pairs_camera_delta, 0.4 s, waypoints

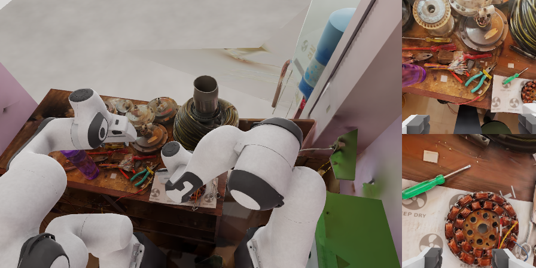R -77 212 1074, 11 57 82, 99 -11 -6, 46. L -341 38 932, 3 55 84, 100 -4 -2, 78. Camera 1105, -2 -56 -83

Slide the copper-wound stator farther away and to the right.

R: position x=+26 y=-26 z=-37 rotation rx=+0.3 ry=+0.2 rz=-0.1
